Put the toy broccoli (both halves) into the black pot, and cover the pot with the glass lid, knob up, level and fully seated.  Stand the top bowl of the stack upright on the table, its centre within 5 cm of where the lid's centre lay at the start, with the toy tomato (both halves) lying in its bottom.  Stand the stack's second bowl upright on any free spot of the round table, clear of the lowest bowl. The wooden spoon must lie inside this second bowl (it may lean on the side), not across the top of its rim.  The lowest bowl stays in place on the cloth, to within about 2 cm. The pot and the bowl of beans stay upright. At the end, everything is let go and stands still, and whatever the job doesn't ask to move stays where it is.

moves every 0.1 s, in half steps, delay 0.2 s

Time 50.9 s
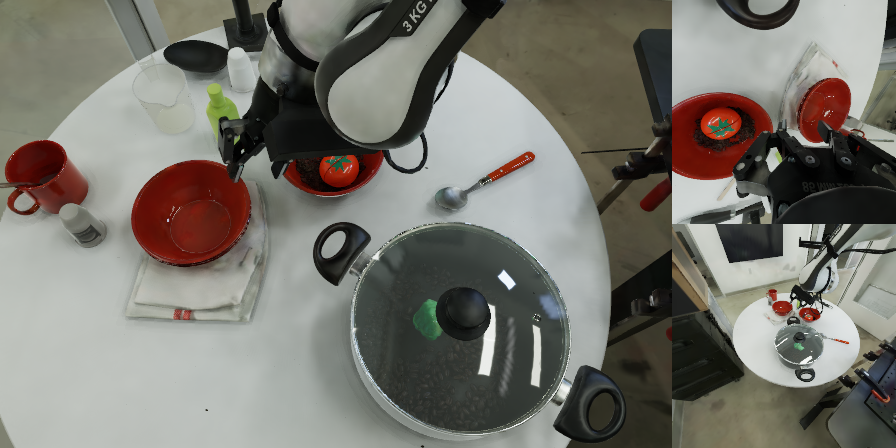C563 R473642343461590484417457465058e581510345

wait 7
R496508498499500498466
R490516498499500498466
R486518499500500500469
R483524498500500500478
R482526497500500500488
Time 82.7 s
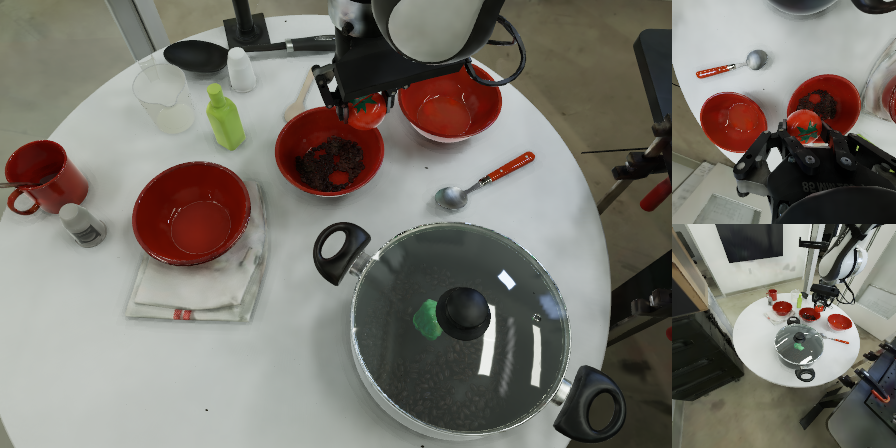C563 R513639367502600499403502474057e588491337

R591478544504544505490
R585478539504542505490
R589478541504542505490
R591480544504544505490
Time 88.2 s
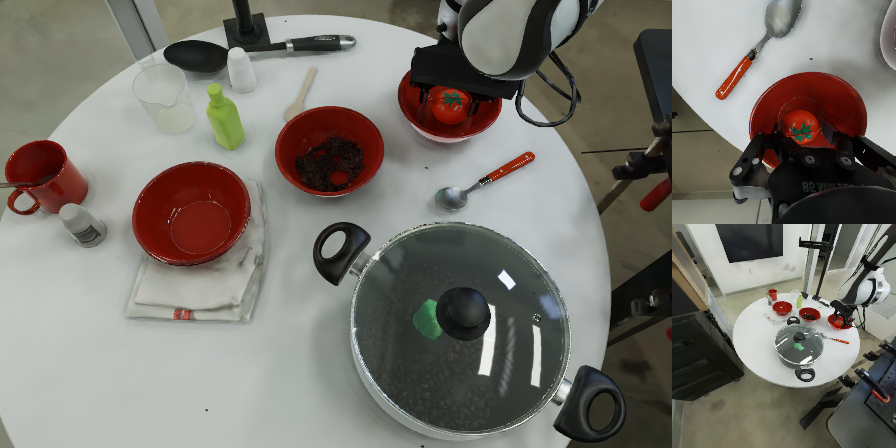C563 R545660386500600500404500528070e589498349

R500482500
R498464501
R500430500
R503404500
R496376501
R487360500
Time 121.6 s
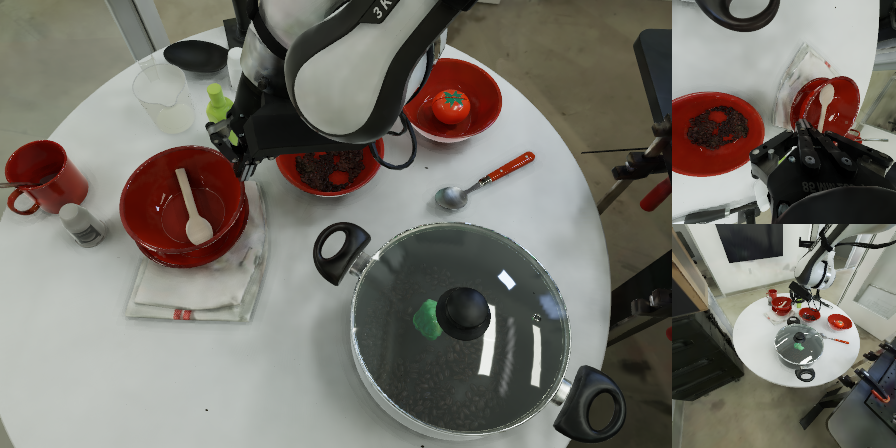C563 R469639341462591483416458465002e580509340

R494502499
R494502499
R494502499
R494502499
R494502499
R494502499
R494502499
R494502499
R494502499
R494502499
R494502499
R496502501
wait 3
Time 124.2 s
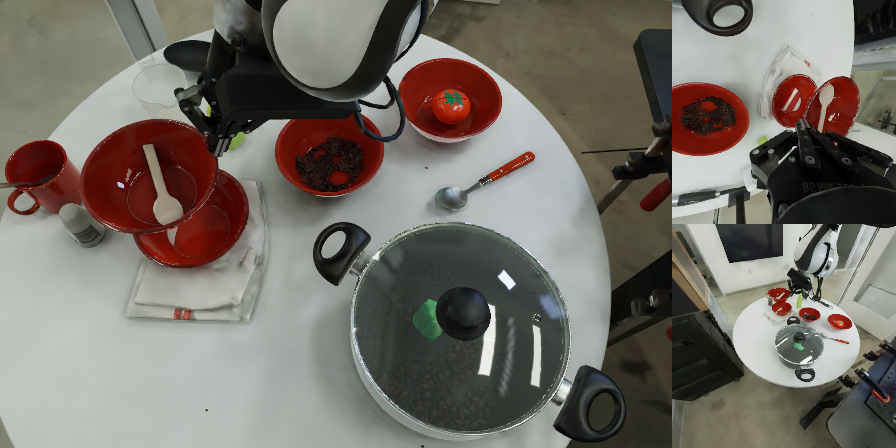C563 R463622340458589483418455464002e583501338

R539482428501506492498
R536492436502506493498
R531492440503508495498
R528490430503508497498
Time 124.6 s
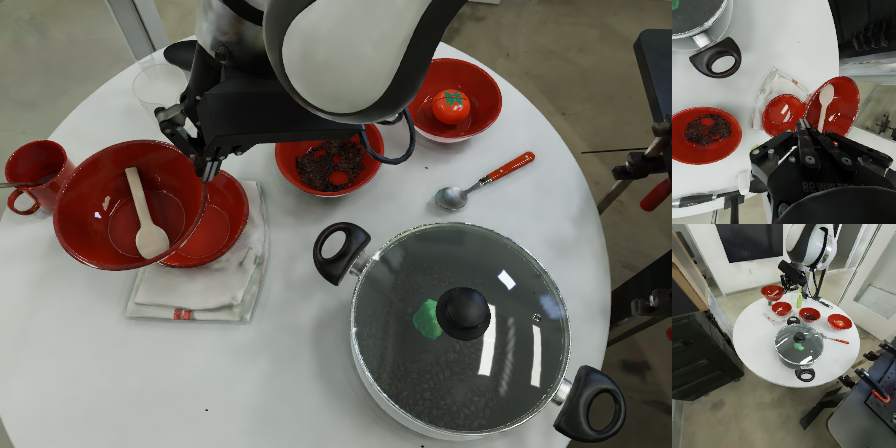C563 R464615326460590481418456463002e585494332

R524486444504508499498
R521484438504508499498
R520484436504510499498
R519484426503510500498
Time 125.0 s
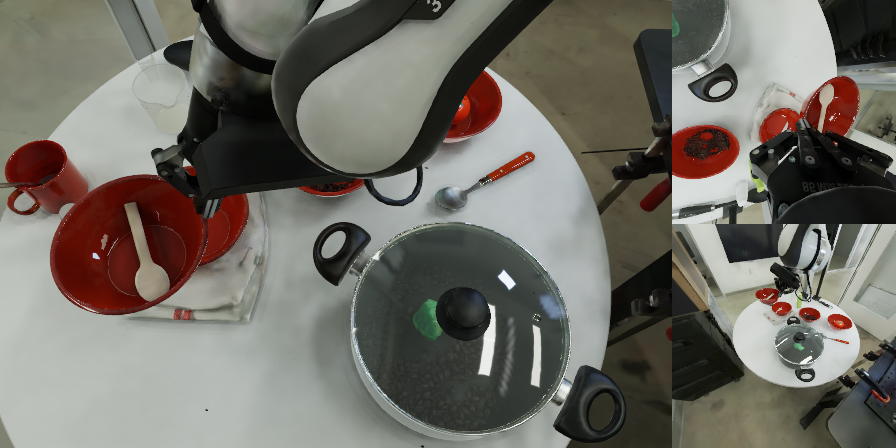C563 R466616314462590481417457463002e584493326

R518484446504508502498
R518486443504508502498
R518488441504508502498
R518488431504508502498
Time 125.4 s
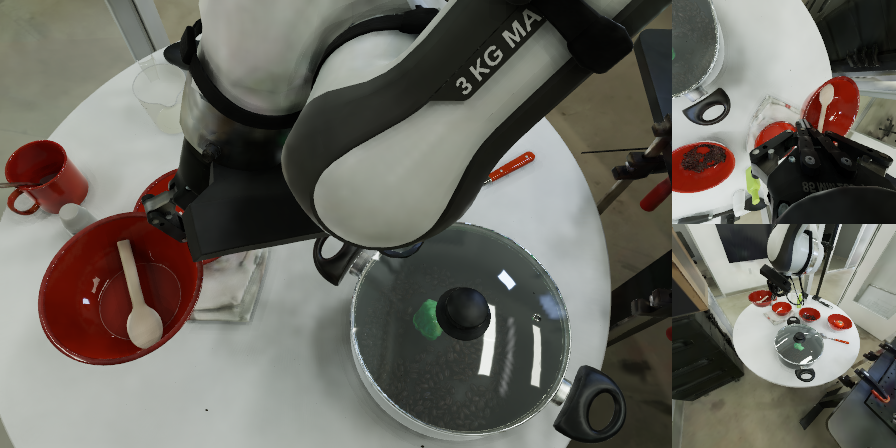C563 R466616302462591481417458464002e584493319

R516488447504508502498
R513502447504508502498
R512516449504508502498
R508530441503510503498
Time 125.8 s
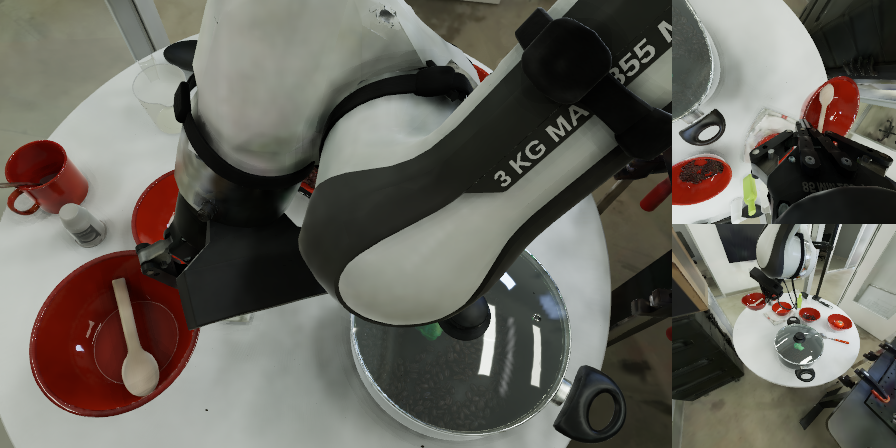C563 R467616290463591482417458464002e584493312

R505556449503508503498
R501576460503508503498
R494588474504508505498
R485566492502508506498
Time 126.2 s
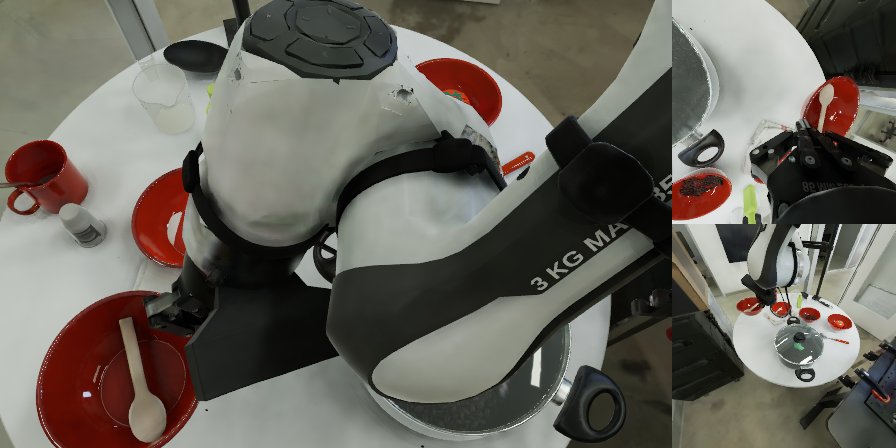C563 R469621281463591482416459464002e583496307

R482568500502508506498
R481568505502508506498
R481566505501506504498
R483564504501506504498
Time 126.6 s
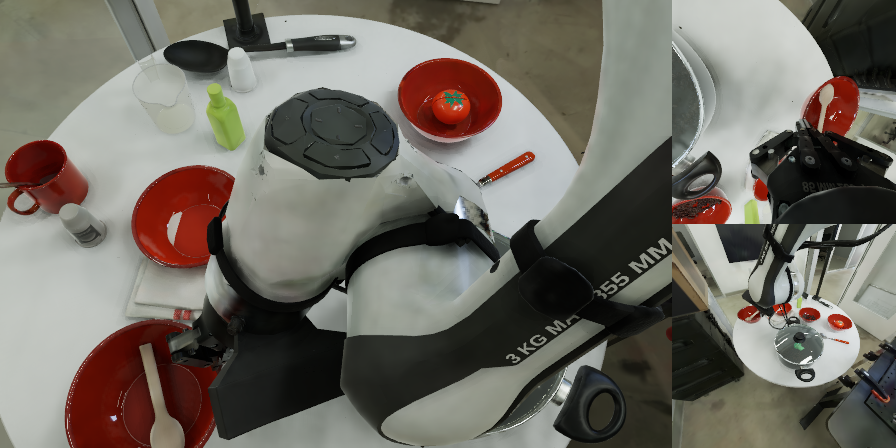C563 R470633278464592483416460464002e579504304

R483556504501506507498
R484546503501506507498
R484536503501504507498
R484528500499504506498
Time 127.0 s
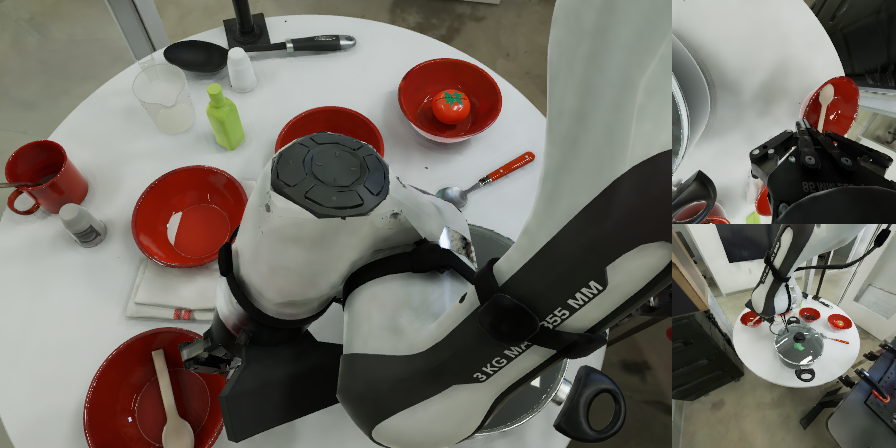C563 R470643278464592483415460465002e576511303

R486520499499504506498
R486512499499504506498
R486510499499504506498
R489510499499504506498
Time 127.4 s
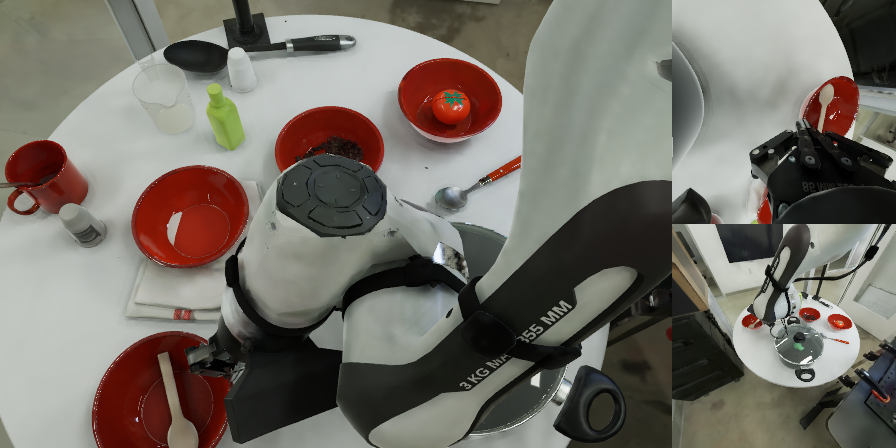C563 R469648279463592484415460465002e575516303

R489508499499504506498
R490508501501504504498
R490508501
R490504501
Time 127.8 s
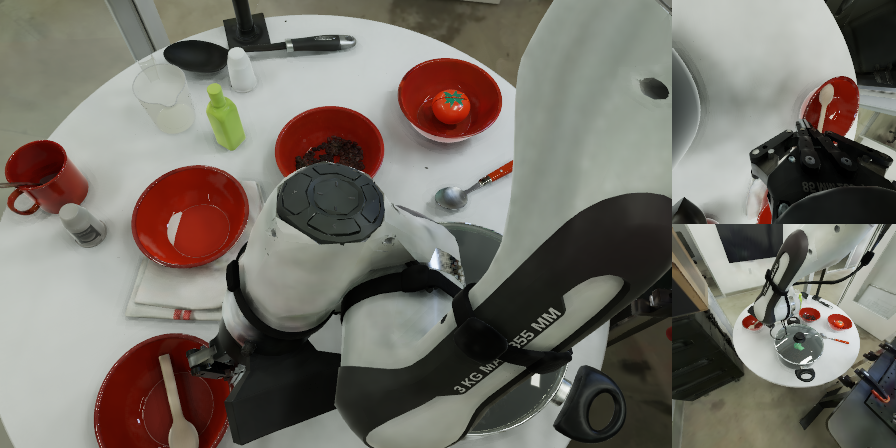C563 R469651279463592484415460465002e575518303

R492502499
R493502501
R494502499
R496500501
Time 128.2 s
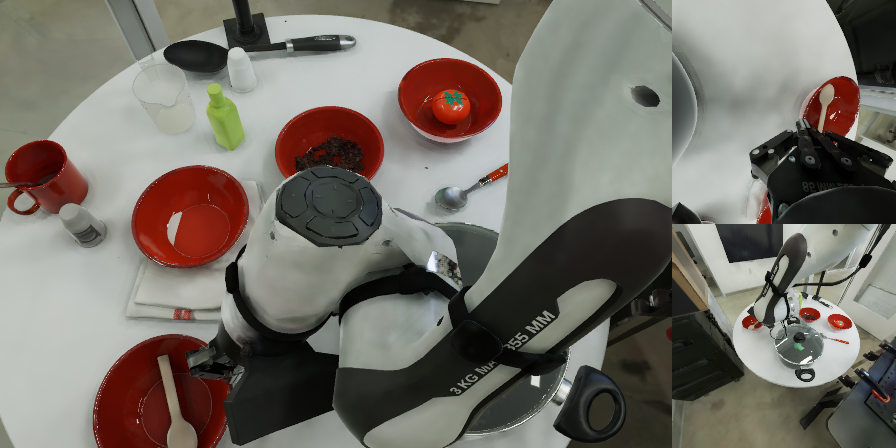C563 R469651278463591484415459466002e574519303

R496500501
R496500501
hold
hold
hold
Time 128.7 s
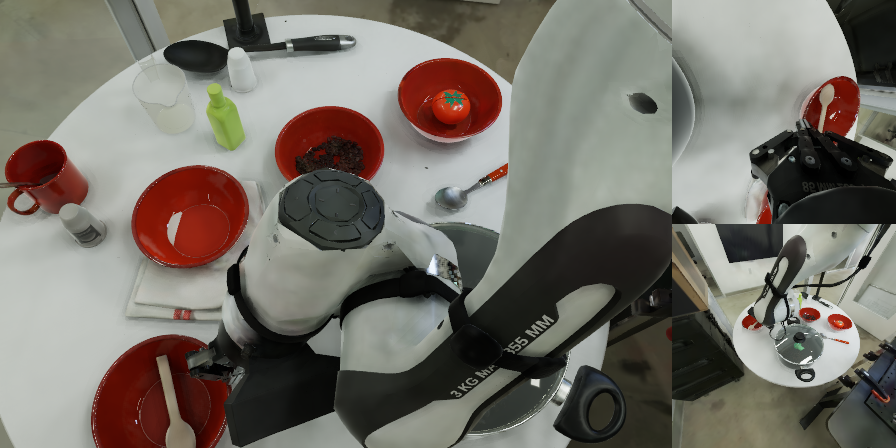C563 R468652278462591484416459466001e574519303

hold
hold
hold
hold
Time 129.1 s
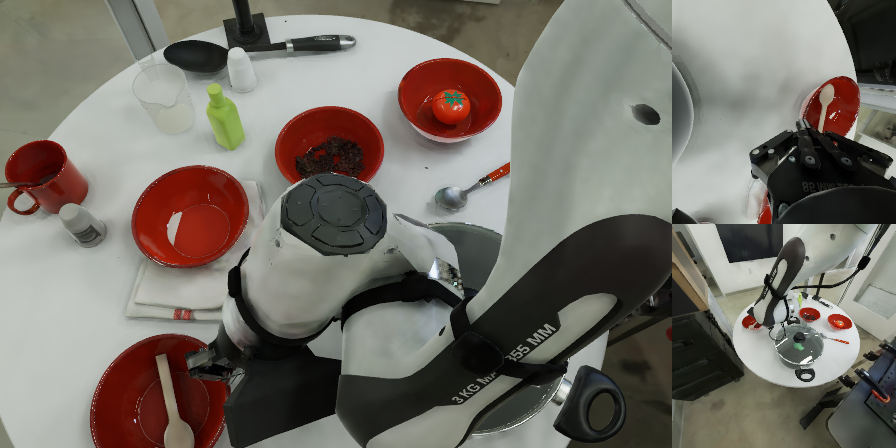C563 R468652278461591485415458467001e574519302

hold
hold
R502500499498498501518
R502500499498498501519
R502500499500498500516
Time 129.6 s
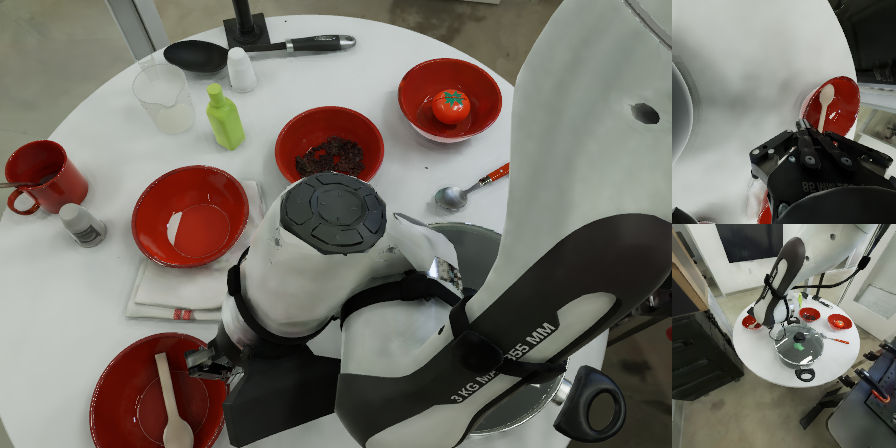C563 R468651279461591485415458467002e574519302

R504502499499498498507
R504502499
R504502499
R504502499
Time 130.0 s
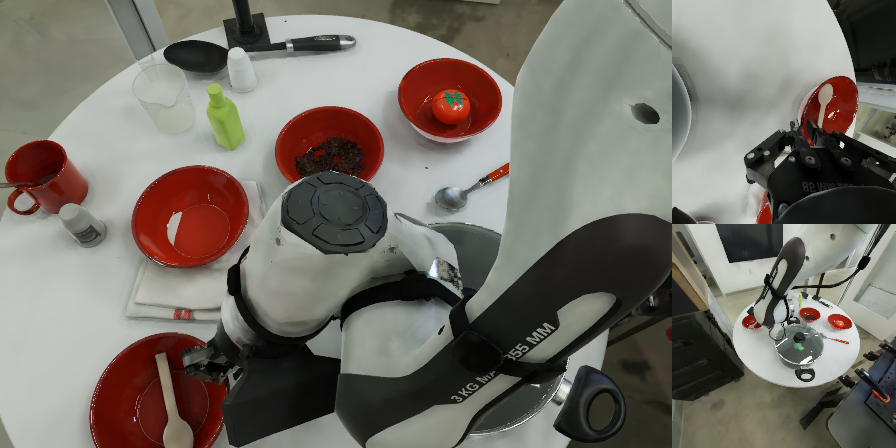C563 R467651279460591485416458467020e574519302

hold
hold
hold
R508484504500498500540
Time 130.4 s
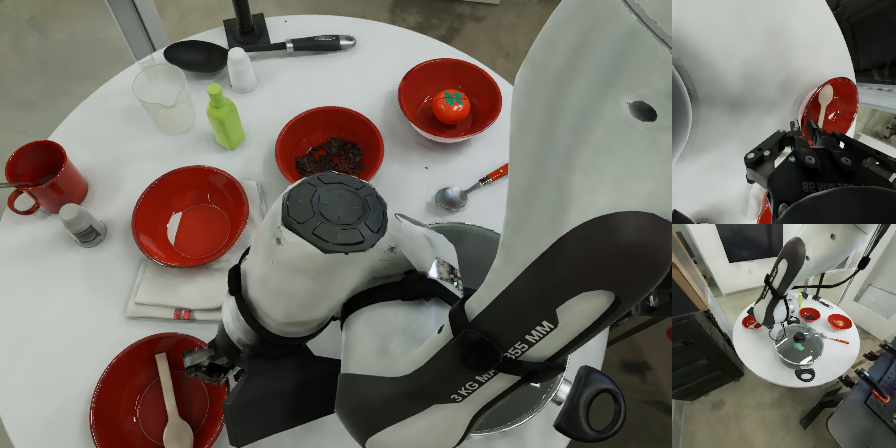C563 R468651278461591484416458467020e574519302

R515470506500500500540
R527442511502500499540
R540416514502500499538
R555386519502500499530
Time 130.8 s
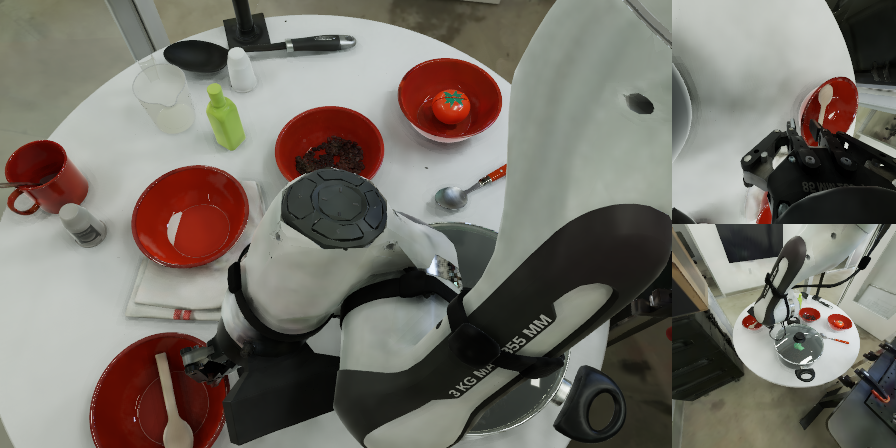C563 R468651279461591484416457467036e575518303

R568366522502500499521
R579354526502500499513
R587350529
R576390525
